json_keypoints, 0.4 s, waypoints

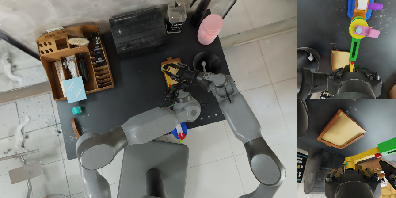R 713 59 111, 31 77 -56, -93 38 0, 37. L 620 24 128, 42 13 -90, -47 88 -9, 15. Camera 421 114 1150, 12 1 -99, 14 -99 1
{"right": {"points": [675.9, -32.5, 178.0, 739.6, 48.7, 110.5, 687.1, 70.2, 110.8]}, "left": {"points": [569.8, 8.3, 235.4, 611.8, 39.0, 125.9, 628.2, 8.6, 129.2]}}

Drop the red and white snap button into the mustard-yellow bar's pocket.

{"right": {"points": [675.8, -32.6, 177.9, 733.3, 51.2, 110.5, 693.3, 67.6, 110.7]}, "left": {"points": [596.7, 44.9, 245.1, 613.1, 39.9, 125.1, 638.6, 18.9, 134.3]}}
